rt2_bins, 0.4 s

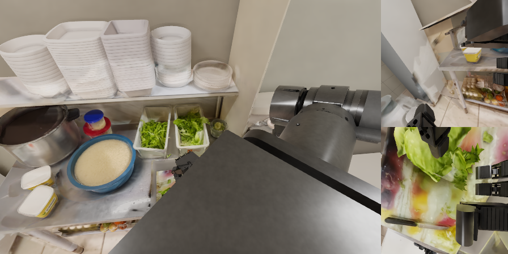R 312 -360 76, -31 19 -93, -52 79 33, 63, tips -59 -55 143, -75 -127 142, -52 -146 140, -6 -90 64. L 437 390 193, 80 33 -50, 32 -94 -11, 129, tips -62 47 147, -94 191 126, -74 219 119, -11 105 32. Base. Head -48 48. Camera 36 -44 893, 43 -53 -73, -77 -64 1

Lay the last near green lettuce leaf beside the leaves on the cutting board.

0 127 128 146 127 128 127 120 128 128 128 128 128 128 128 128 128 128 128 128 128 128 128 128 128 128 0 128 128 128 128 128 128 128 128 128 128 128 128 128 128 128 128 128
